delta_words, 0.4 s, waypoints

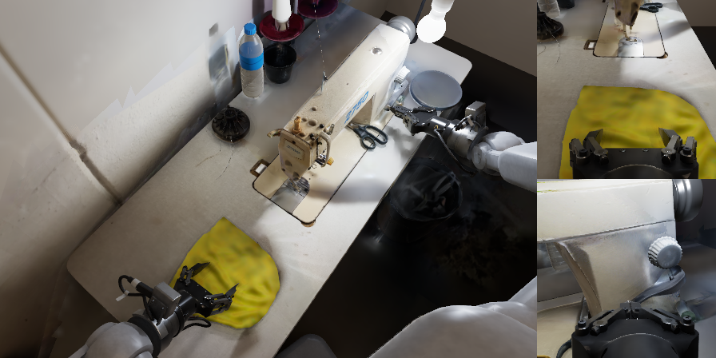R 326 790 679, -62 32 72, 77 9 63, 0. L -102 825 235, 42 67 61, 82 0 -57, 79. Camera 852, 0 87 50, 100 0 0

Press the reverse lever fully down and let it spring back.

R right 11 up 56 near 16 tipnear 1 tipright 1 open 13 L right 0 tipaway 0 open 1
